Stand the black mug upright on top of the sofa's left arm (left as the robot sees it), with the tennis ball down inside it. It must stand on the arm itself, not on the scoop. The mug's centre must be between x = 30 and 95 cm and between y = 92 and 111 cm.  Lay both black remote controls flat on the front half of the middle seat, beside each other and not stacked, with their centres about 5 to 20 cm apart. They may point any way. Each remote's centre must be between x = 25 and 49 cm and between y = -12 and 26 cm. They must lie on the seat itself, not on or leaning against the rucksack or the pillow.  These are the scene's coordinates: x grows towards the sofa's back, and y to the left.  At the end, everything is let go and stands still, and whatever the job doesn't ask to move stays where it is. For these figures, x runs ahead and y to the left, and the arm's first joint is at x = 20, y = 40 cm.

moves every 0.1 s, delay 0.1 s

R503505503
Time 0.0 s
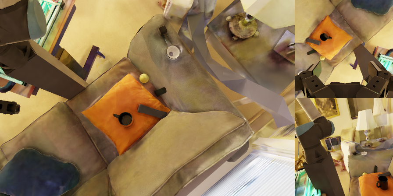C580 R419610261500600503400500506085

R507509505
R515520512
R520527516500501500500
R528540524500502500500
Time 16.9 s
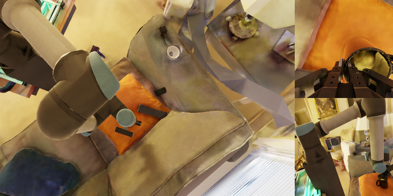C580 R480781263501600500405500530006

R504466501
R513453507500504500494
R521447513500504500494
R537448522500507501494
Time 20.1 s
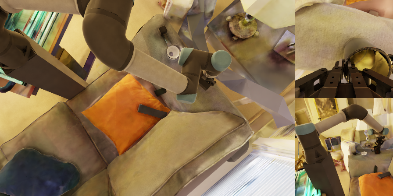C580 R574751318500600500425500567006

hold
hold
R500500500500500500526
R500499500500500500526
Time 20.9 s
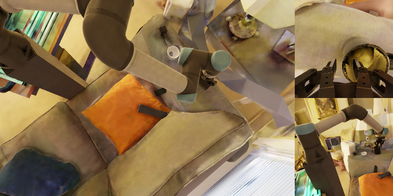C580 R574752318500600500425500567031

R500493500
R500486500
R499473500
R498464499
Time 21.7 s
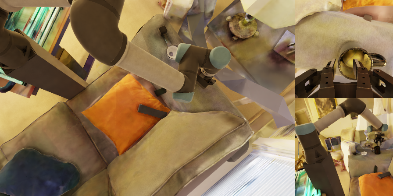C580 R565740315500600500428500570032

R438499474500520496512
R435501471501525495506
R434512468501529494511
R437520467502531493506
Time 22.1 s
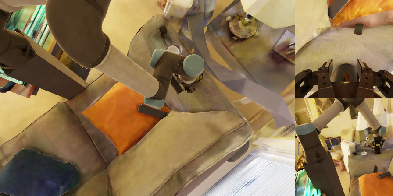C580 R541742306506600500452503587044

R445535467502532493511
R450544467503532493505
R457555468504531493510
R459559468505529494506
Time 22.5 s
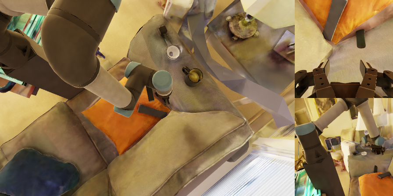C580 R523757294514599499490502599056

R463559471504525495510
R464556473504521496505
R470546478503516497508
R475539481503512498500
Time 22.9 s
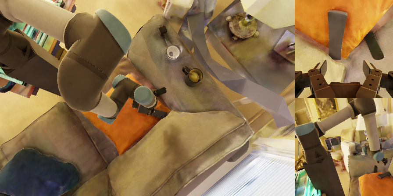C580 R510777284520598500518497598066

R483526487501507499500
R488519491501504499500
R494509496
R497505498
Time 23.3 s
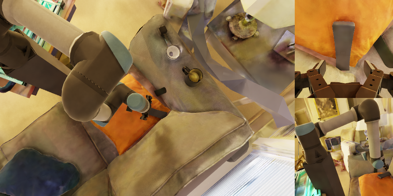C580 R506784280521598500524495597069

R499501499
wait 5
R500505500
R501511500
R502522500500501501500
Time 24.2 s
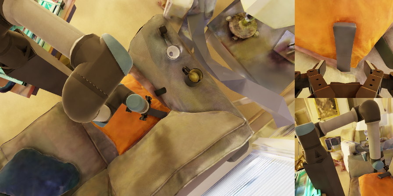C580 R505786280521598500524495597069

R503530500500502502500
R504537500
R505539501
R505533501
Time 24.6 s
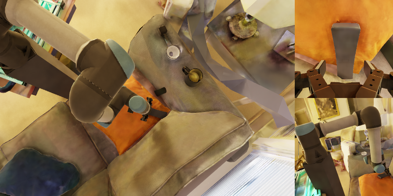C580 R507798279520598499526496596069

R504527502
R503517502
R502513502
R501506502
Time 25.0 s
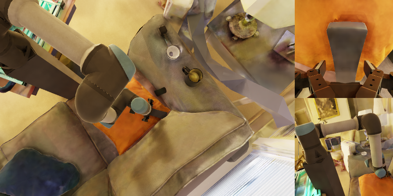C580 R508805279520598499526496596069

R500503502
R500501502500500500490
R500500502500500500490
R500500501500500500486
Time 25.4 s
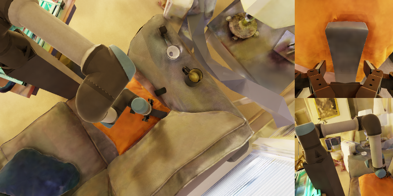C580 R508806280520598499526496596059

R500499501500500500495
R500496500500500500460
R500494500500500500460
R498489500500500500460
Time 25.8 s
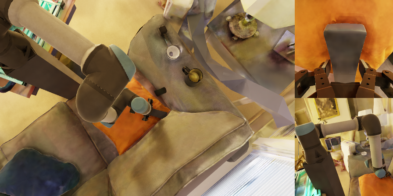C580 R508806280519598499526495596049

R495486500499500500460
R497488499499500500460
R500493497499500499460
R503497497
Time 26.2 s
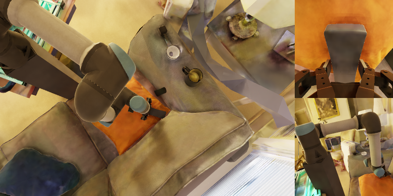C580 R506803281519598499526496596049

R502497497
R502498498
R502498498
R502498498
R501498498
R501499499
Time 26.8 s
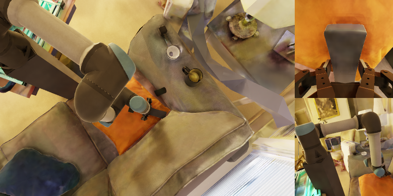C580 R506802280519598499526496596049

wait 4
R498493500
R496487501
R489475501500498501490
R483468500500496501490
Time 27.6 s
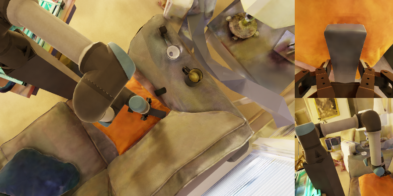C580 R505798281519598499526496597049

R470457496499488503490
R462453492498481504490
R448457488497470506490
R439464485498465507490
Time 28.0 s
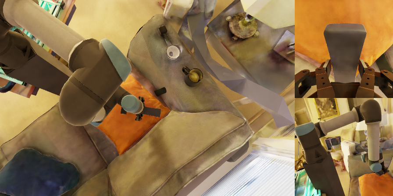C580 R492782278515599501504499600049

R431481482499459509490
R429493481500457509490
R431505482501454509490
R434508483503454508490
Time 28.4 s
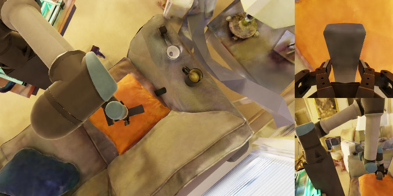C580 R467778271502600504452497588049

R437511484505454508490
R437512485506455508490
R438513486508455507490
R438514486509455507490
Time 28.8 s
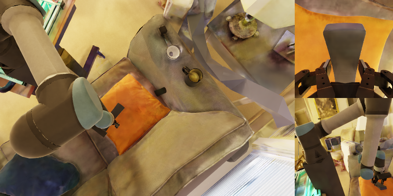C580 R445781264489599508412487546049

R439516485512455506490
R439516485513455506490
R439517484515456505490
R438518484515456505490
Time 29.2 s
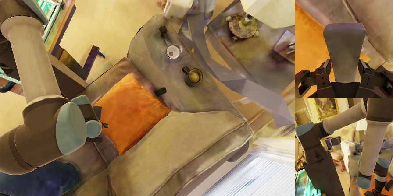C580 R423786257476596512403478489049

R436521481517457504490
R434522479518457504490
R431525477519460503490
R430526477519462503490
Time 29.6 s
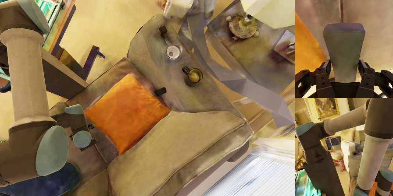C580 R400793248464592516425481436049

R429529477518468502490
R431530477517472502490
R437536480511483501490
R443541483506491501490
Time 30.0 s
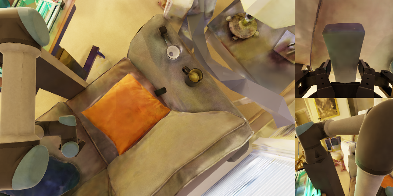C580 R375804237455587519454495411049

R457543491
R467542495
R483537500
R491533502
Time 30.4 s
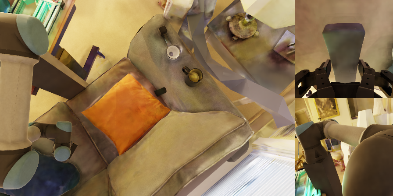C580 R362818233455587519455496411049

R499523504
R499517505
R500509506
R500505505
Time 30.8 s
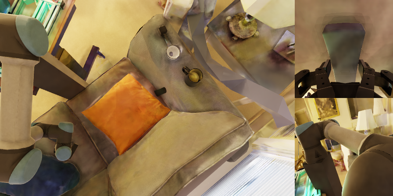C580 R362825232455587518455495411049

R500502505
R500502505
R500502505
R500502505
R500501503
R500501502
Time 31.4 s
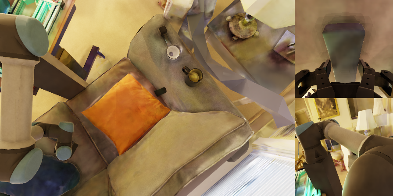C580 R362825233455587519455496411049

hold
hold
hold
hold
R500500500500500500515
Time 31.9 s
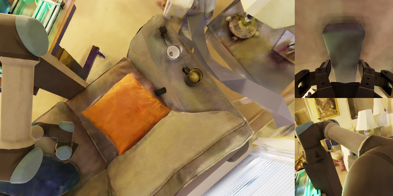C580 R362825234455587519455496411049

R501499500500500500515
R501499500500500500515
R500499500500500500509
hold
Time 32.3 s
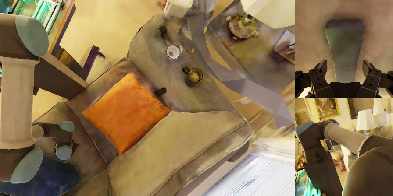C580 R362825234455587519455496411064

hold
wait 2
R503494497
R506488496
R516476495
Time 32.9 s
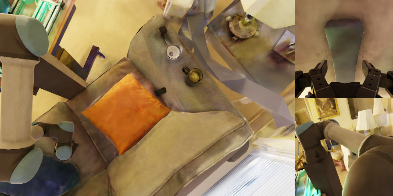C580 R363823233455587519455496411064

R522468496
R539466505498505499500
R549470514497509498500
R563474525495516498500
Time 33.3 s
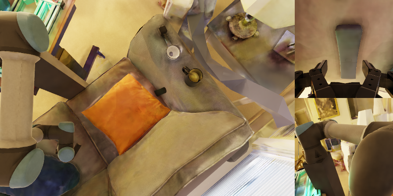C580 R375812235456588520450495413064

R567475528494519497500
R572476531493524497500
R572477531493526497500
R572479532494529498500
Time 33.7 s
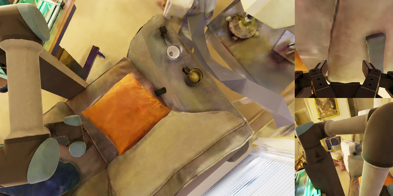C580 R400803247466591524428491431064

R572480532494531497500
R573482533495534497500
R573484533496535498500
R574488533498537499500
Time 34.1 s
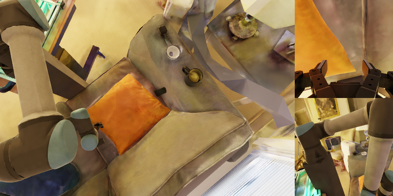C580 R426797259480594529406490467064

R574490533499537499500
R574493534500538500500
R574494533501537500500
R575497533503537501500
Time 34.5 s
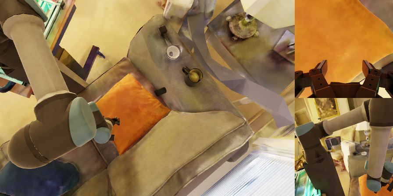C580 R453794272496594535401490514064

R575498533505536500500
R575499533506534501500
R574500534507532501500
R574501535508530502500
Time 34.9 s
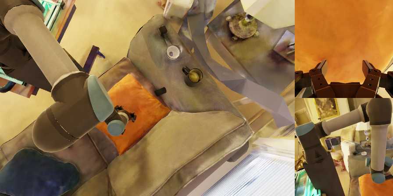C580 R480793284511591539417487554064

R573502536509528502500
R569501534508523502500
R566501532507519502500
R554502527505514502500
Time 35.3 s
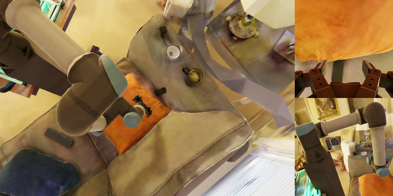C580 R506793295522588543438479576064

R545502524504511502500
R529503517503506501500
R520502513502504501500
R508503507
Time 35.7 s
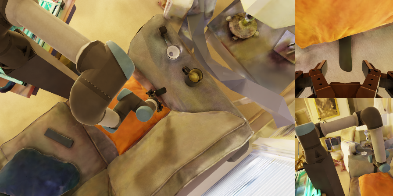C580 R520793302526586543446475581064

R502502504
R498503502
R498503502
R498503502
R498502502
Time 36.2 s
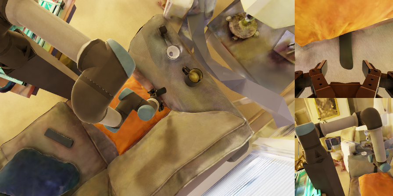C580 R521793302526586543447475581064

R499502501
hold
hold
hold
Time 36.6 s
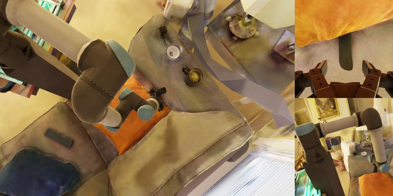C580 R520794303525586544447475581064

hold
R501505504
R503510507500500499500
R507521513499500497500
R510528516498501495500
R512535520498501496500
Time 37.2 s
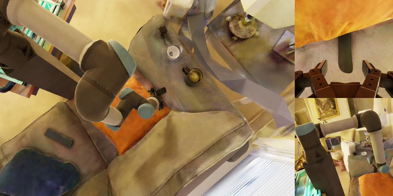C580 R522800306528586543447477581064

R513537521499501497500
R512532518
R510526513
R507517508
